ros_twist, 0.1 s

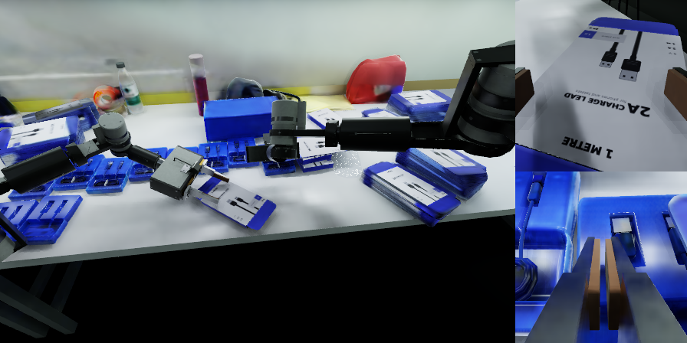R 771 -21 33, 79 10 -61, 13 -99 0, 3. L 596 108 40, -24 -92 -30, -97 26 0, 74. Base. Camera 134 2 536, 73 0 -68, 1 -100 0

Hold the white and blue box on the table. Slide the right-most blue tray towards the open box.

right_twist: {linear: {x: -0.033, y: -0.008, z: -0.001}, angular: {x: -0.02, y: -0.01, z: -0.01}}
right_gripper: {position: 0.002}
left_twist: {linear: {x: -0.003, y: 0.037, z: 0.001}, angular: {x: 0.00, y: 0.00, z: 0.00}}
left_gripper: {position: 0.074}
cmd_vel: {linear: {x: 0.000, y: 0.000}, angular: {z: 0.00}}
